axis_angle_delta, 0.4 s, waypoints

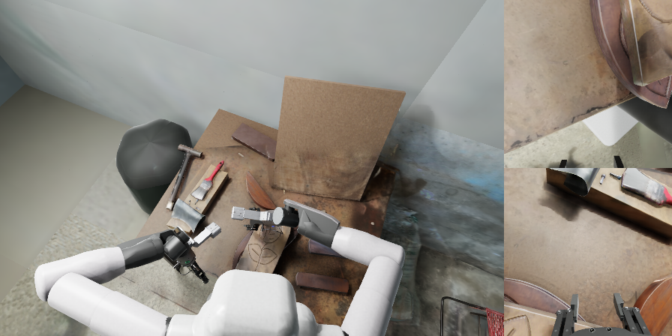R 427 44 107, 23 49 -84, 97 -8 22, 45. L 203 213 78, -21 -18 -96, -57 -78 27, 60. Camera 18 25 1260, 49 1 -87, 7 -100 2

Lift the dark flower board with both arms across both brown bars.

right position: 1.2 -8.3 -0.3; rotation: -0.77 0.29 0.57 14.1; gripper: 6.3
left position: -2.2 -7.4 -0.9; rotation: -0.31 0.29 0.91 13.6; gripper: 6.8
